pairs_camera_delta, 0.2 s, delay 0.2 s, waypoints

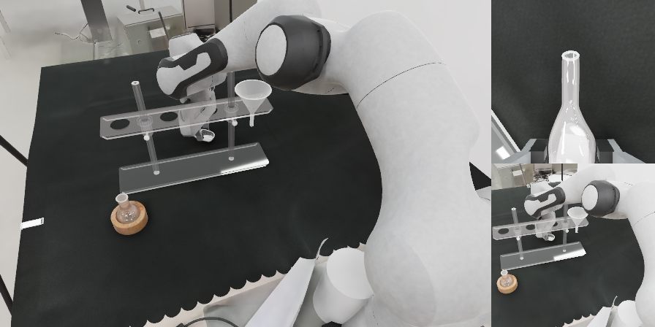R -131 -93 985, 13 85 51, 25 -52 81, 34. Camera 657, 3 -71 -71

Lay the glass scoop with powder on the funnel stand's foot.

position x=+62 y=-70 z=-13 rotation rx=-1.0 ry=+10.6 rz=+10.3 grip=-2
